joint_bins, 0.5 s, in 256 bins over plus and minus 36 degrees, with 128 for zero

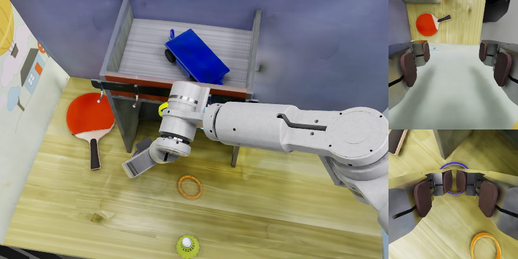R joints -22 114 146 43 -105 38 41, 496 164 20, 30 29 -91, 67 -74 -1, 21. L joints 143 -53 4 62 -111 -120 -122, 427 433 514, -1 -3 -100, -100 0 1, 102. Camera 61 -51 1092, 45 7 -89, 15 -99 0

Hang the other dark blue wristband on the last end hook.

137 125 117 150 120 125 155 50 128 128 128 128 128 128 128 255
